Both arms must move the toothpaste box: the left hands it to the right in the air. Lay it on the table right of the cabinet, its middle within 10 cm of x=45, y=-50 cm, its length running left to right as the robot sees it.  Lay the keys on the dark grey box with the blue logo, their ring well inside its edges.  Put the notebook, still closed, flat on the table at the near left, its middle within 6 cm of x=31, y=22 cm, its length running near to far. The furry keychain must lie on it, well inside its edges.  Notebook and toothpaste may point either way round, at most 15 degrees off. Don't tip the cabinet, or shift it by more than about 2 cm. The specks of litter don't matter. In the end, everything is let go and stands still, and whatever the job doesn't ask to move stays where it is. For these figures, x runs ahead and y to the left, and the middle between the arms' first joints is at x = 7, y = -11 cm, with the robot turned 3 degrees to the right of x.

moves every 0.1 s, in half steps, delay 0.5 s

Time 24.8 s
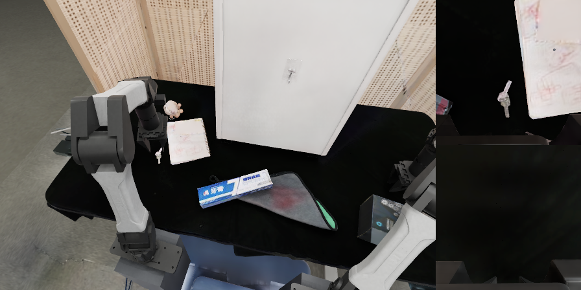C551 R644679344514599496476499403029 L447667377499599511600500505045

R432420479497492503506 L562490465524550490505
R418418484502488500509 L562490474526552488507
R411418488506488499500 L562490476528552487500
R409426490507488496508 L564490475527552485507
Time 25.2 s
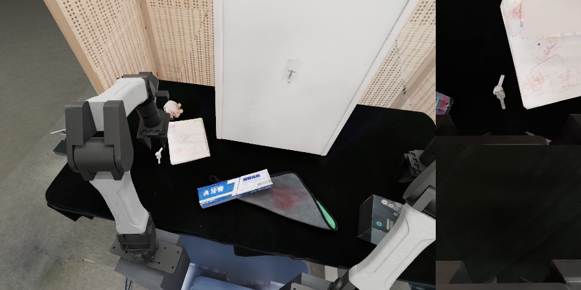C551 R646668346516599498476502403029 L450662374502599515600499494045

R410436492508488498505 L566490473527552484505
R410446494508488498509 L565490471525552482507
R413450497510488498505 L565490471522552481500
R413450497512488497509 L565490469522554481506
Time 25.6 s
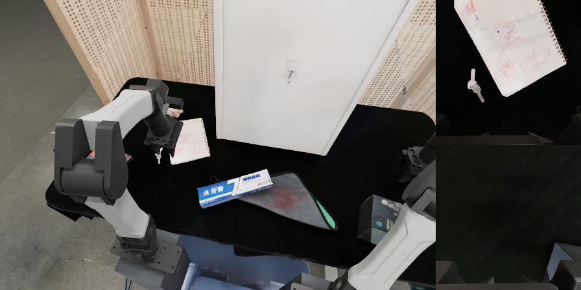C551 R640661343514599495478499402036 L458661367509597521596497473048

R416450499512488497505 L566492466522554479500
R416448499514488497509 L568492464520554479506
R414450499514488497505 L568492464519554477505
R413452495512488499508 L568492464517554478507
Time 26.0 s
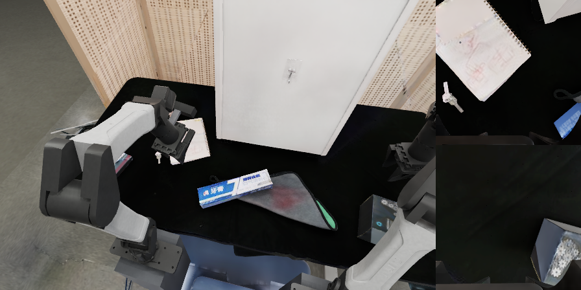C551 R626654341514599497484499401047 L466660362522594527586494450055

R413452497512490499500 L565492461517552476505
R421456494511490502507 L566492458515552476506
R424462491509492502500 L566490458515554474500
R435466486507494503506 L568496456513554475506
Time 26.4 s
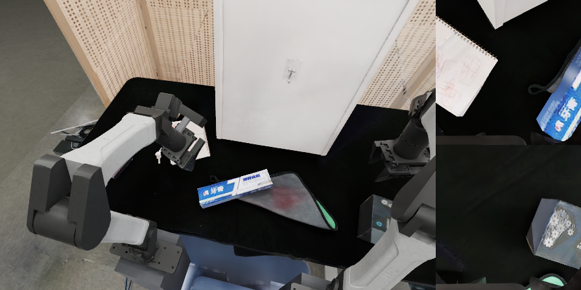C551 R612649340516599500492501400060 L476659356539589526568491428061

R444470486507494503500 L566500456511550475505
R460474487505496503500 L551502464510538479500
R468476487 L544506469509526484500
R473478488 L538510477509518486500
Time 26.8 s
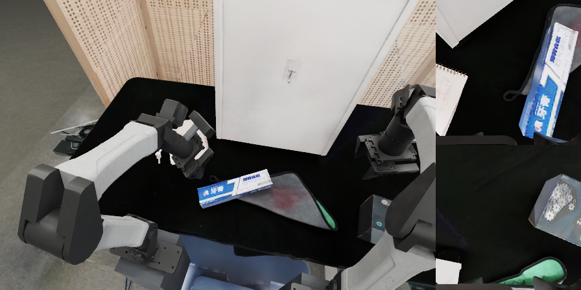C551 R600644341517598505498506400068 L484659350553583519548490413067

R473480488 L536512477508516488500
R475478487 L527508485506510490500
R478480486 L524506488506506492500
R483480488 L520506489505504493500
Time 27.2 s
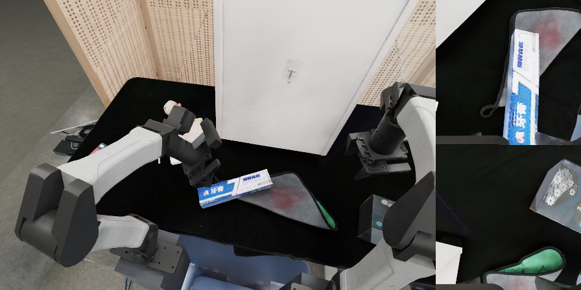C551 R594642340517598507500507400072 L492660345563577509529488405071

R483482488 L519512485503502495500
R483482488 L516512488
R483482488 L514508491
R485482489 L511508493
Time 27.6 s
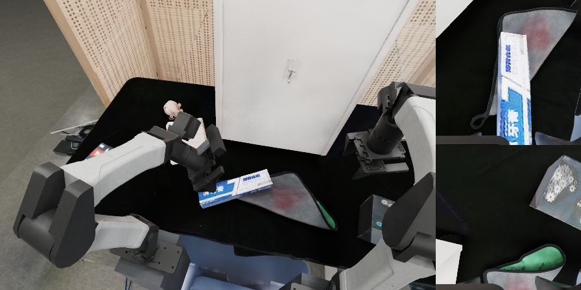C551 R593642340517598507500507400072 L496662342566575505520489403071

R488490494 L511510493
R493498497 L506510492
L505508493
L501504496
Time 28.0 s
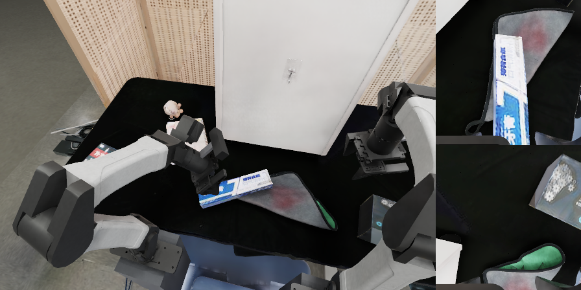C551 R592641340517598508500508400072 L499664341567574504518489402071

L501504496
L501504496
L501506494
L501502496
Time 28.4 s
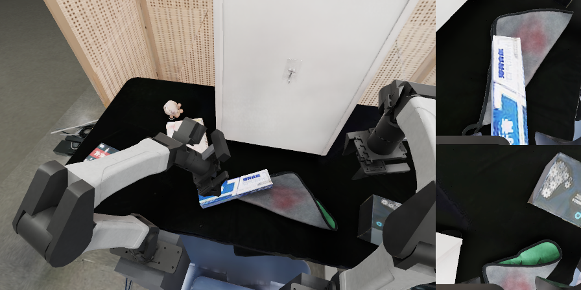C551 R591639339516598509501509400072 L500665340568573504518489402071

hold
L502496502
hold
hold
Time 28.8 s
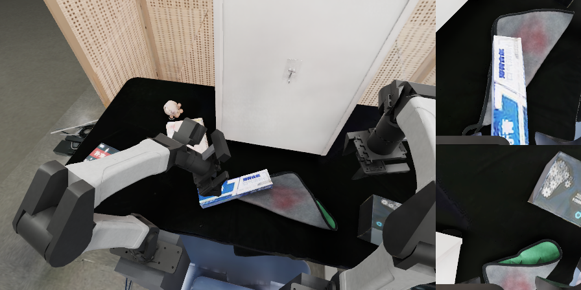C551 R590639339516598509501509400072 L500665340568573505518489402071

hold
hold
L497506495512498506500
L493510489523494509500
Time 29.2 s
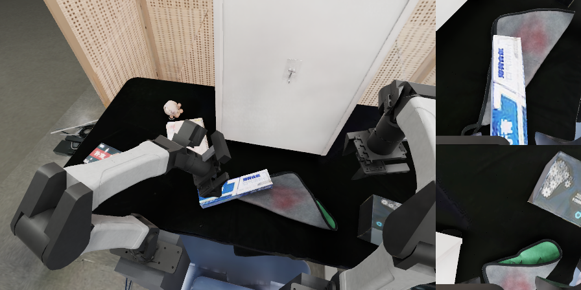C551 R590639338516598509501509400072 L500665340568573506519490402071

L493522489529492512500
L494532501529488510500
L498542517522486507500
L501544524513488505500
L506536525508490500500
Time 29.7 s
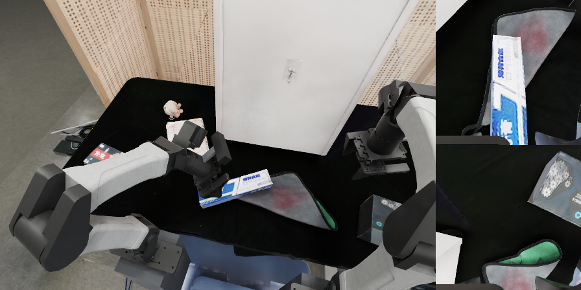C551 R590639338516598509501509400072 L500666339567574508519493402071

L504540518
L497544505
L490546494494498508500
R478500503502498500500 L484544485488500511460
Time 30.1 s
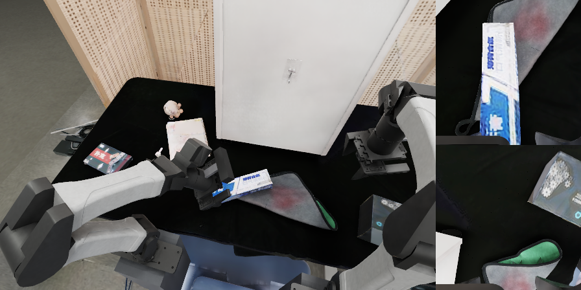C551 R590639338516598509501509400072 L499671336563575518520506402072

R453498502504496501500 L482542477484500512460
R429496504508494500500 L481518470480502513469
R421486506512494499500 L475500463477502516487
R419474506518498498500 L473482461479504525500
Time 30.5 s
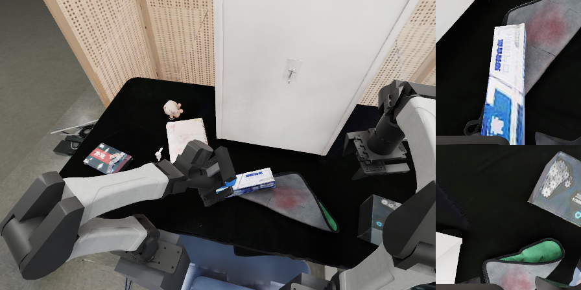C551 R590639338516598509501509400072 L502672341566571526524514404072

R422470510520500497500 L479456470488504527500
R424474507518500498500 L497428488501508524500
R426478509516502498500 L504422499510508524500
R428480508516502498500 L498442500513508528500
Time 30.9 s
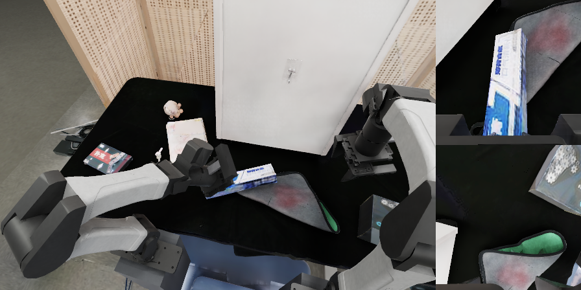C551 R582642339514599507505507400072 L504670344568567529525516405030

R428480508516502498500 L492460500511508530500
R428478508518502498500 L486480501506506527500
R430478508518502498500 L484488502505504523500
R430480510518504498500 L484496502504502518500
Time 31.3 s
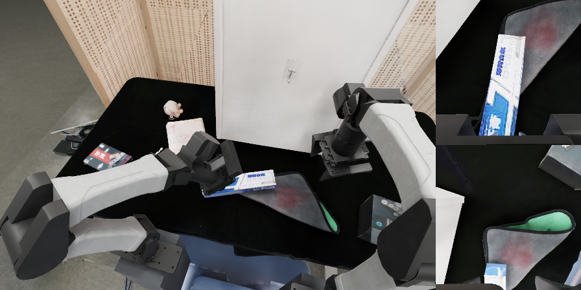C551 R569640339513598513510512401072 L503665340562574524521514403028

R439482510516504498500 L490498500503504512500
R459482509514506499500 L493498504500502508500
R470486511512506499500 L497496505499504506500
R474490514512506497500 L499496504501504506500
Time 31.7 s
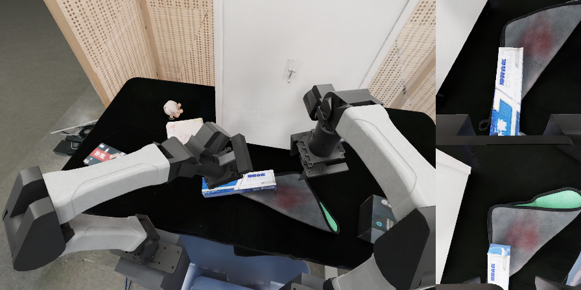C551 R553640340512598517514516402072 L506655340557578527515523404028

R473492515512506497500 L499494504
R478492513510504498500 L499494504
R485496514508504498500 L498496502
R491496514506504499500
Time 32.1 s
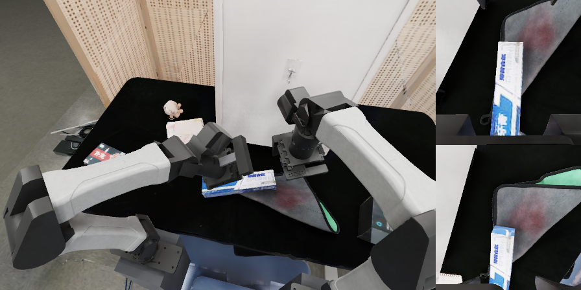C551 R542639339512597521515519403072 L504655340553580528514524404028

R489498513506504499500
R487498513506502499500
R491494512508502498500
R492496512508502498500
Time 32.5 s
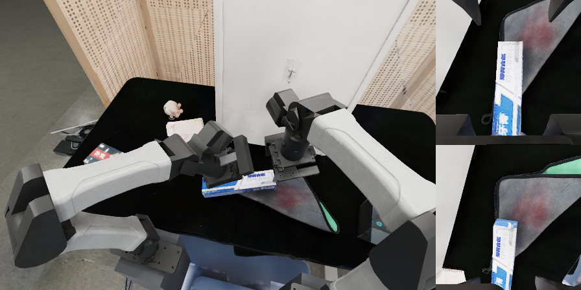C551 R537639339512596523515522404072 L504654340552581528513525404028

R492496512506502499500
R494498512505502497500
R498498509
R502494510505502497500
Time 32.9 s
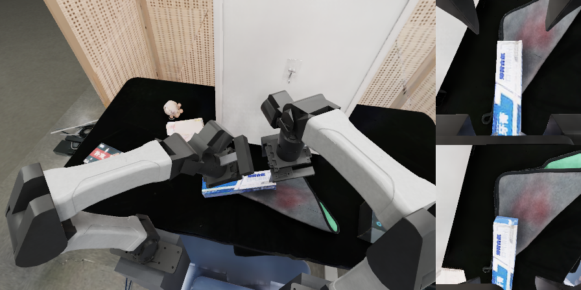C551 R535641340512596523514522403072 L504654340552581527511525404028

R504492509506502499500
R504492509506502499500
R504492509506502499500
R504492507
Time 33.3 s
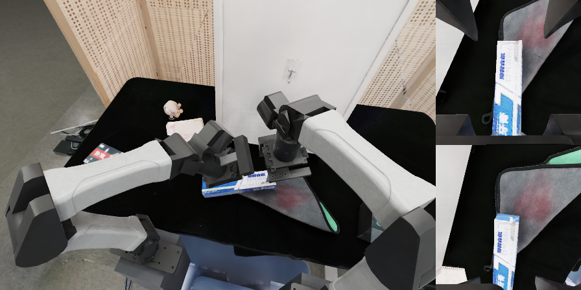C551 R533641340512596524514522403072 L504654340552581527511525404028

R503492505
R503492503
R501494504
R500494502
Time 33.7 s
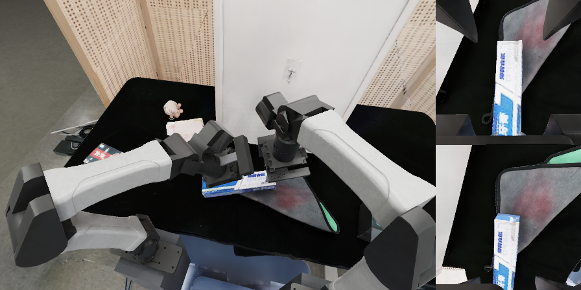C551 R533641340513596524514522404072 L504654340552581527511525404028

R500494502
R500494502
R500494500
R498494500
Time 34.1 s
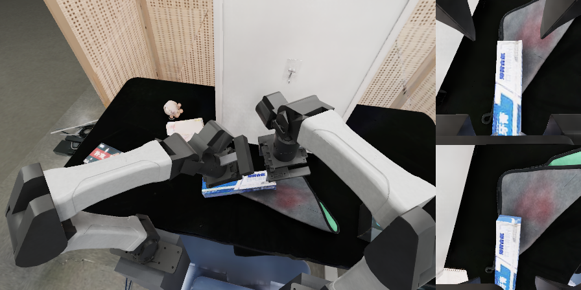C551 R533641341514596525513523404072 L504654340552581527511525404028

R498494500
R500494500
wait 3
L495514507495502495540
L491528512488504491540
L487544515482508486533
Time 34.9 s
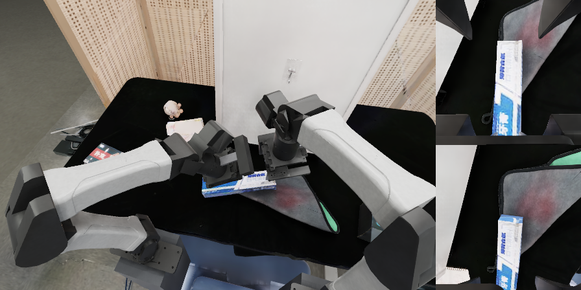C551 R533641341513596526513524404072 L504654340552581527511525404028

L485558507478514485512
L489564498478520485500
L495560497479524482500
L503560495483522481500
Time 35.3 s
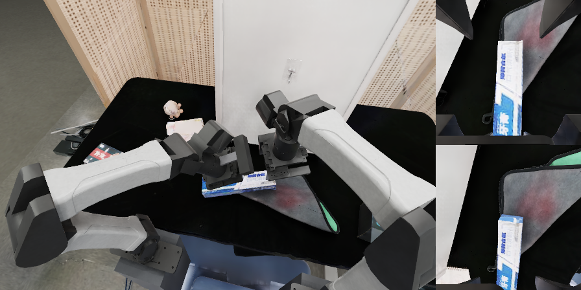C551 R533640341513596526513525404072 L504654341553581527513524404051

L507560494488520484500
L510546490493518487500
L512538491498514490500
L511534495500510492500
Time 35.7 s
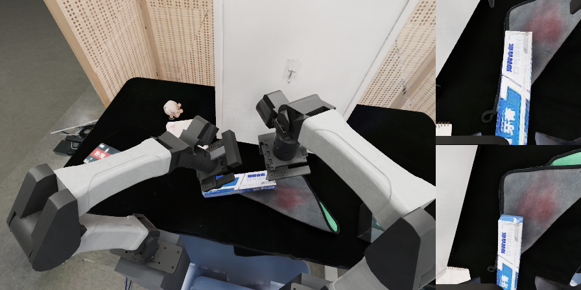C551 R533640341513596526513525404072 L500661345557579520514514402072

L509536494499506494500
L504532491497504497500
L502528491497504497500
L502526491497504497500
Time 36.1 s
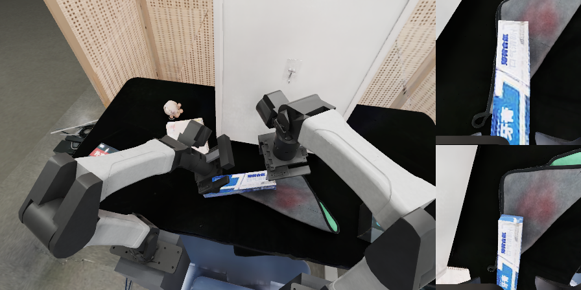C551 R533640341513596526513525404072 L500669346562577511509507401072

L502530489497504497500
L499530488
L499528488
L499526488
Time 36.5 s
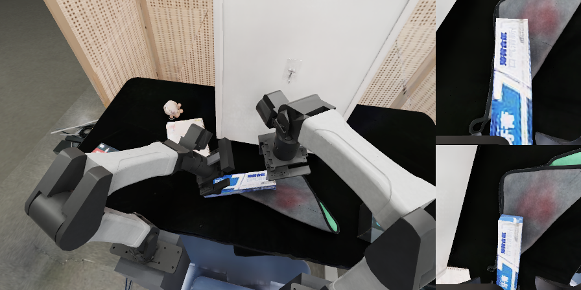C551 R533640341513596526513525404072 L501673347564576511507508401072

L499522488496504499460
L497518486496504499460
L497516486496504499461
L496514484496504499470
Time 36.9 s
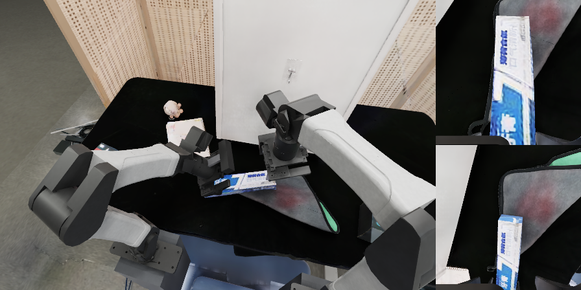C551 R533640341513596526513524404072 L501675347565575511507509401072

L496514484496504499470
L496514484496504499471
L494514485
L494512485
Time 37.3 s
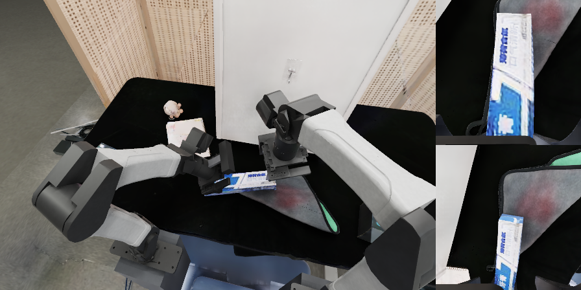C551 R533640341513596526513524404072 L502676348565575511507509401053

L494512485494502501490
L494512485495502503490
L494512485495500503490
L494512485495500503490
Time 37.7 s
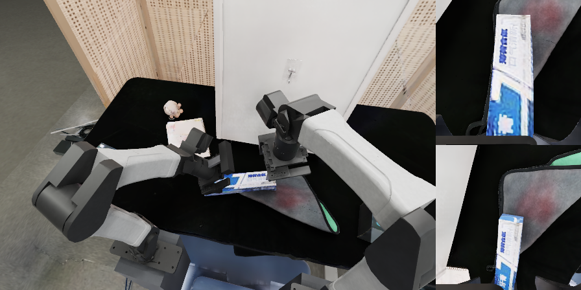C551 R533640341513596526513524404072 L502676348566574511506509401052

L493512487495500503490
L491512488495500503490
L493512487495500503515
L493512485495500503515
L493512487495500503515
L494508491
L499502496
hold
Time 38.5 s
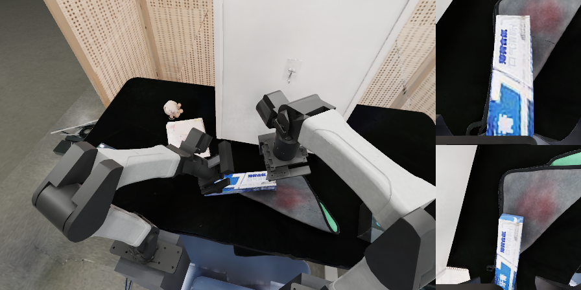C551 R533640341513596526513524404072 L502677348566574511506509401052

hold
hold
hold
hold
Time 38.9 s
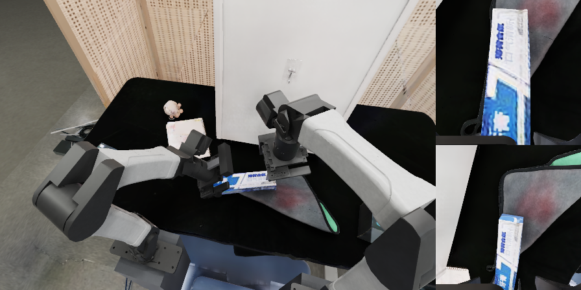C551 R533640341513596526513524404072 L501678346565575510506508400067

L500498502500500500460
L500498502500500500460
L500498502500500500468
L500498502500500498470
L500498502500500500470
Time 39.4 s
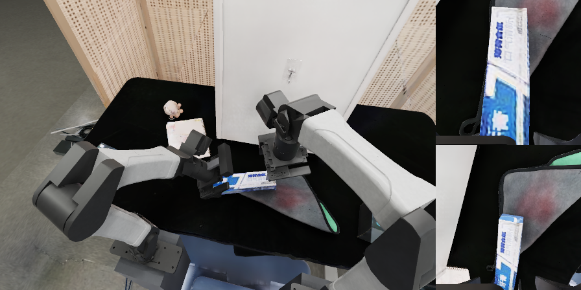C551 R533640341513596526513524404072 L501678346565575509506507400067

L502498500500500500470
hold
hold
hold
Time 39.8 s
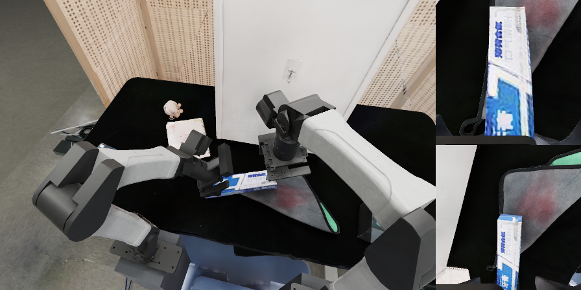C551 R533640341513596526513524404072 L501678346565575509506507400053

hold
L500482502
L500468502
L500460502
L503454505
L506460509507500494490
L509466512509500494490
L509474514508500492490
L510476516510500491490
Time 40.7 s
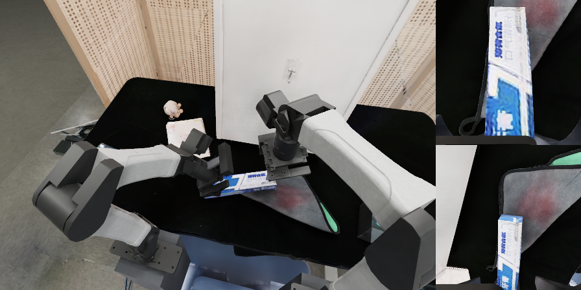C551 R533640341513596526513524404072 L500677345564577507506505400053

L513474520510500491490
L515474519512500491490
L514476517510500491490
L512480516508500492490
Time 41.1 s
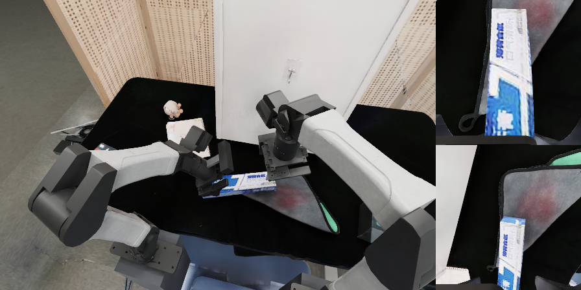C551 R533640341513596526513524404072 L499675344562578505506502400052

L509488512507500494490
L508494508
L505498503
hold
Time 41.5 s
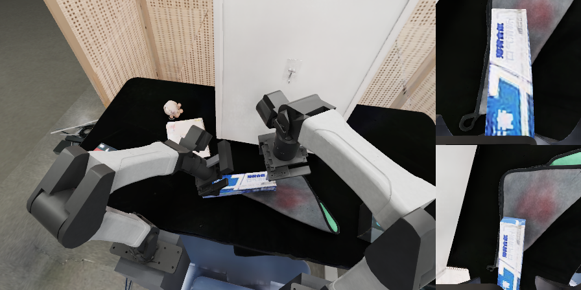C551 R533640341513596526513524404072 L500674344563578506506503400052

hold
hold
L499502496
L499502496
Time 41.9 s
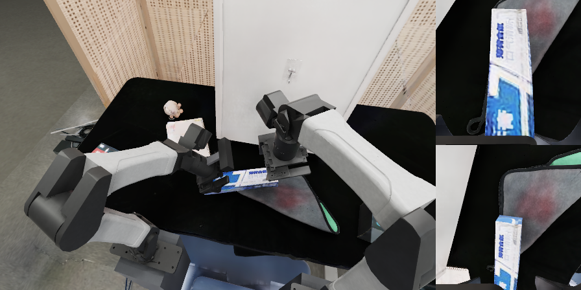C551 R533640341513596526513524404072 L501672346565575509506507400052

L499502496
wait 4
L500502498
L499502496
L498502498
L498502498
L501488494503498505490
L503472487506496509490
L504454483511490514490
L503442485514486517490
L502438491517484519490
L495440495517480521490
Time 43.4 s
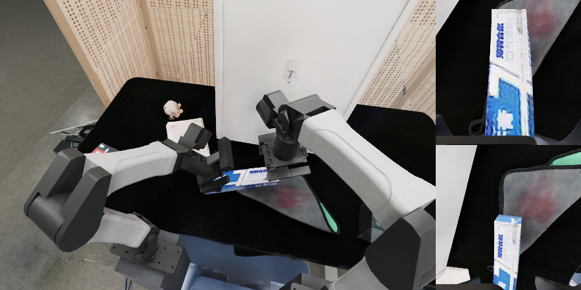C551 R533640341513596526513524404072 L501671346566575509506507400052

L489452496513480522490
L485462497513480522490
L482472502511482520490
L482478504510484516490
